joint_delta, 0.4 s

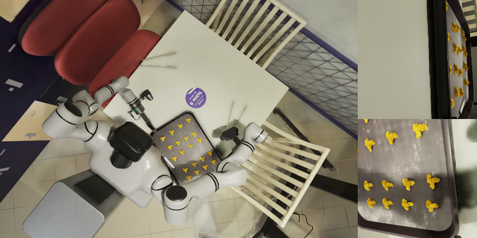R joints 46 92 -99 -29 -137 -104 108, 213 -399 82, -52 -9 -85, 78 -46 -42, 28. L joints -12 -119 101 45 99 84 -142, 119 22 26, -29 -82 -50, -20 -46 87, 6. Camera 177 -100 1261, 6 4 -100, 60 -80 1

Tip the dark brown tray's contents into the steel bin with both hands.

R500500500500500500500499 L407475539427474476502494
